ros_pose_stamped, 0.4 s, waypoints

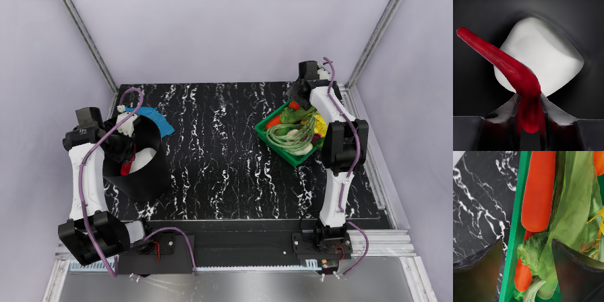R 548 -272 131, 64 -18 -74, -57 -76 -31, 59. L 252 346 195, 50 -22 -84, -41 -91 0, 17. Camera -183 8 936, 52 1 -86, 0 -100 -2
right_pose: {position: {x: 0.5475, y: -0.2723, z: 0.1312}, orientation: {x: -0.869, y: 0.343, z: -0.356, w: 0.038}}
right_gripper: {position: 0.0588}
left_pose: {position: {x: 0.2520, y: 0.3458, z: 0.1949}, orientation: {x: 0.937, y: -0.204, z: 0.278, w: 0.059}}
left_gripper: {position: 0.0169}

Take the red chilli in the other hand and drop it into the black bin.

right_pose: {position: {x: 0.5598, y: -0.2866, z: 0.1277}, orientation: {x: -0.857, y: 0.385, z: -0.341, w: 0.021}}
right_gripper: {position: 0.0601}
left_pose: {position: {x: 0.2479, y: 0.3455, z: 0.1769}, orientation: {x: 0.937, y: -0.203, z: 0.279, w: 0.056}}
left_gripper: {position: 0.0000}
